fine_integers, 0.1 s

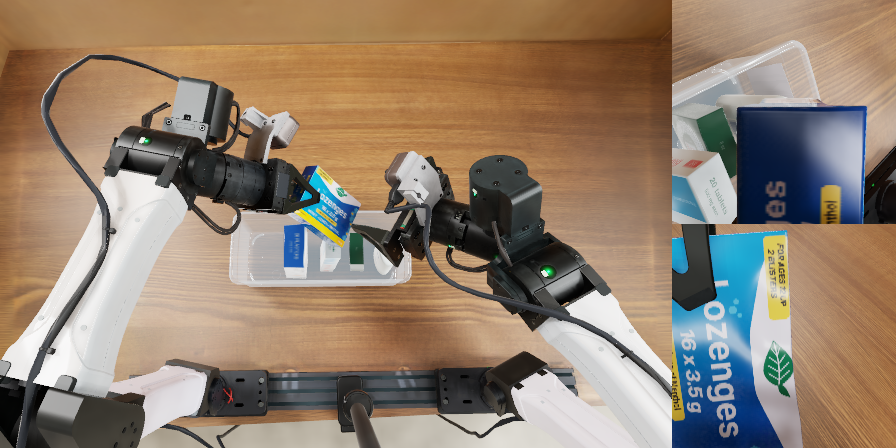R 266 -32 251, 47 75 -47, 85 -53 0, 95. L 279 70 239, 7 -73 -68, -29 -67 69, 25. Camera 61 30 788, 30 -1 -95, -1 -100 0
26559,-3166,25106,-20418,-11297,-12240,9528,27907,6978,23881,23066,-3071,2294,2454

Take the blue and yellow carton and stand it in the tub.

26239,-6600,26117,-21089,-11234,-12342,9554,27302,9631,22381,25638,-2218,3072,2194
